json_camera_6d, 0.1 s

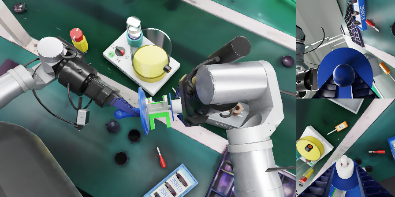R 82 20 739, -18 15 97, 12 98 -13, 50. L -32 44 751, 81 58 -5, 9 -3 100, 22. Camera 869, 0 -32 -95
{"right": {"position": [0.082, 0.020, 0.739], "rotation": [0.977, -0.092, 0.191, 0.118, 0.984, -0.133], "gripper": 0.050}, "left": {"position": [-0.032, 0.044, 0.751], "rotation": [-0.580, 0.811, 0.073, 0.086, -0.028, 0.996], "gripper": 0.022}}

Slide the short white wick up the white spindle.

{"right": {"position": [0.097, 0.019, 0.737], "rotation": [0.978, -0.089, 0.189, 0.116, 0.984, -0.134], "gripper": 0.050}, "left": {"position": [-0.032, 0.043, 0.751], "rotation": [-0.579, 0.812, 0.073, 0.086, -0.027, 0.996], "gripper": 0.000}}
